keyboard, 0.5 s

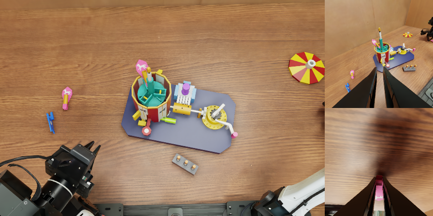R 549 871 213, 3 99 -17, 99 -1 13, 13. L -152 598 116, 43 39 81, 85 14 -51, 14. Camera 886, 0 94 33, 100 0 0

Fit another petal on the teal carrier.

R> a8 r31 w4 i1 e2 j1 x13 L> d10 f7 w58 k6 q4 l4
